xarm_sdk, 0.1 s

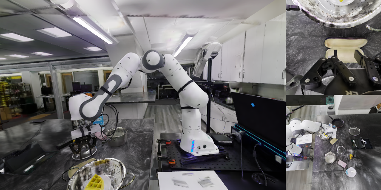R 624 165 122, -6 6 -100, 73 68 0, 44. Camera 225 740 540, 10 -98 -15, -99 -9 -5
arm.set_servo_cartesian([623.5, 164.9, 122.0, -179.8, -4.7, 133.1])
arm.set_gripper_position(443)

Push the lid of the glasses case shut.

arm.set_servo_cartesian([621.9, 167.2, 96.6, -179.8, -4.8, 132.9])
